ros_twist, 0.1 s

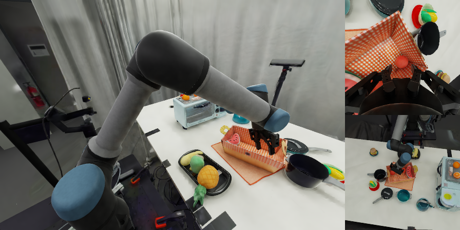R 680 -208 92, -10 -36 -93, -36 -86 37, 58. Camera 105 -327 558, 49 73 -48, 80 -60 -10

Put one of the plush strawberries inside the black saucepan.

twist: {linear: {x: -0.002, y: 0.005, z: -0.003}, angular: {x: 0.00, y: 0.00, z: 0.00}}
gripper: {position: 0.058}
